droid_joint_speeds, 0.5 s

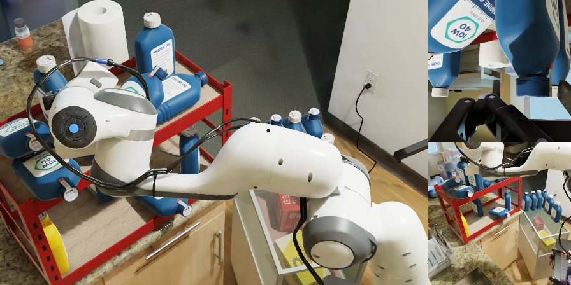R joints -7 22 14 -64 -61 112 71, 780 -133 544, 48 -72 -49, 83 56 0, 68. Camera 198 617 1315, 24 -65 -72, -94 -35 0

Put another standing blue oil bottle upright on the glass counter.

[0.00, 0.01, 0.00, 0.01, 0.00, 0.01, 0.00, 0.24]
